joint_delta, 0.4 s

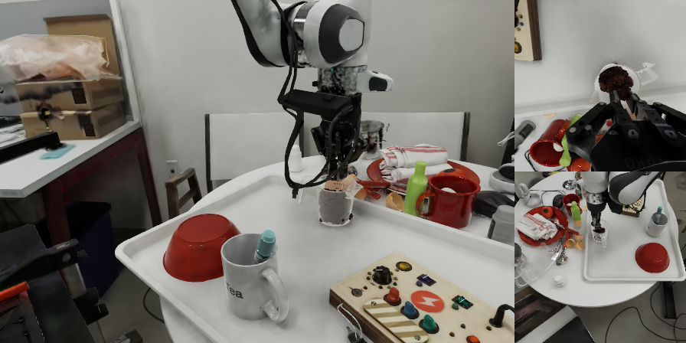R joints -6 54 10 -87 -12 139 13, 695 39 106, -2 2 -100, 6 100 2, 15. Camera 159 -364 396, 58 72 -39, 76 -65 -6

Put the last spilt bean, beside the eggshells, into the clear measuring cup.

R508491487475494531513511
